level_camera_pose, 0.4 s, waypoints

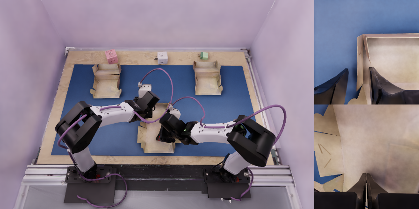R 9 938 336, -46 80 38, 87 50 1, 0. L -60 925 470, 3 77 63, 100 -1 -3, 33. Camera 959, 0 88 48, 100 0 0
R502735334454580538587550501000 L485731367503577563600499497033

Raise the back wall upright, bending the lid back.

R504736333456582536588547500000 L486731368505578563600497496034
